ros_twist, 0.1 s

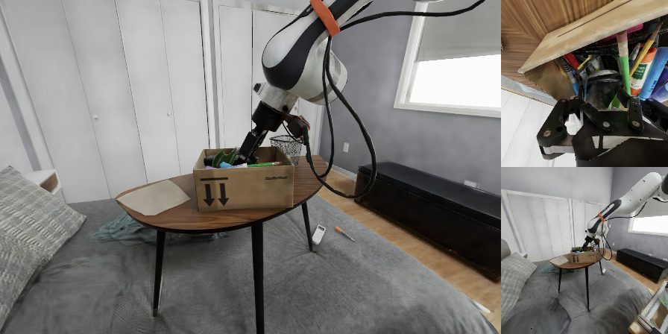R 647 263 86, 37 34 -87, -68 73 0, 72. Camera 121 552 261, 82 -48 -31, -52 -86 -3

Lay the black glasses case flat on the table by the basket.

twist: {linear: {x: 0.000, y: 0.000, z: 0.000}, angular: {x: 0.00, y: 0.00, z: 0.00}}
gripper: {position: 0.072}
